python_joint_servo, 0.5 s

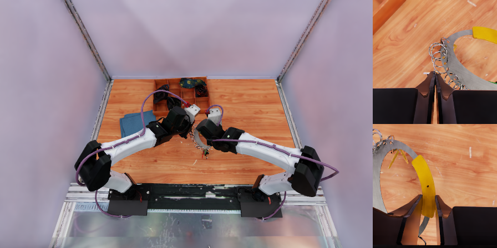R joints 56 78 58 -37 34 35, 238 -87 142, 70 6 -71, 16 -98 7, 18. L joints -46 82 54 -9 -1 -2, 278 18 145, 56 -56 -61, -69 -72 3, 3. Camera -167 19 944, 51 2 -86, 1 -100 -1
right.servo_j([0.979, 1.369, 1.012, -0.651, 0.590, 0.609])
right.gripper.move(0.018)
left.servo_j([-0.802, 1.426, 0.939, -0.157, -0.017, -0.032])
left.gripper.move(0.003)

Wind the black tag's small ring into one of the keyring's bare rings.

right.servo_j([0.982, 1.371, 1.013, -0.654, 0.588, 0.612])
right.gripper.move(0.000)
left.servo_j([-0.803, 1.437, 0.963, -0.164, -0.020, -0.034])
left.gripper.move(0.000)
